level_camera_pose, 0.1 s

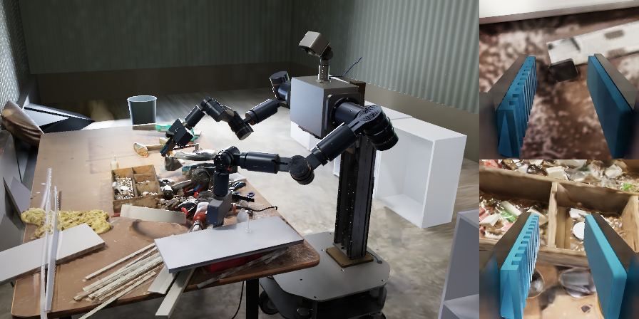R -349 664 1912, -67 73 -15, -36 -14 92, 23. L -84 860 1507, -7 100 1, 30 1 96, 26. Camera 881, 0 34 94, 100 0 0
R413666728433573485464486592023 L479715627493600501530501596026

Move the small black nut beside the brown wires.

R412666729434574486465486593024 L479716627493600501530501595025
